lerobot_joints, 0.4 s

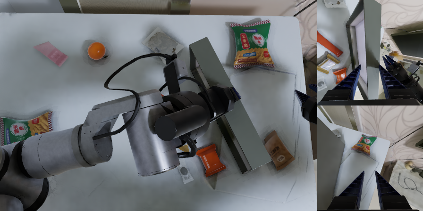R joints -70 -93 83 -112 -68 21 -60, 475 -292 95, 64 30 -71, 41 -91 0, 35. L joints -66 33 -46 -110 51 72 -17, 423 -100 155, 43 -53 -72, 30 -67 68, 55. Camera 189 38 913, 28 0 -96, 2 -100 0
{"right_j1.pos": -69.9, "right_j2.pos": -93.4, "right_j3.pos": 82.6, "right_j4.pos": -111.9, "right_j5.pos": -67.7, "right_j6.pos": 21.0, "right_j7.pos": -59.6, "right_grip.pos": 34, "left_j1.pos": -65.9, "left_j2.pos": 33.5, "left_j3.pos": -45.7, "left_j4.pos": -110.1, "left_j5.pos": 50.6, "left_j6.pos": 72.0, "left_j7.pos": -16.6, "left_grip.pos": 54}

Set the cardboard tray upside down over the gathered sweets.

{"right_j1.pos": -69.9, "right_j2.pos": -93.4, "right_j3.pos": 82.6, "right_j4.pos": -111.9, "right_j5.pos": -67.7, "right_j6.pos": 21.0, "right_j7.pos": -59.6, "right_grip.pos": 35, "left_j1.pos": -56.6, "left_j2.pos": 41.2, "left_j3.pos": -43.9, "left_j4.pos": -120.5, "left_j5.pos": 49.8, "left_j6.pos": 71.3, "left_j7.pos": -16.1, "left_grip.pos": 67}
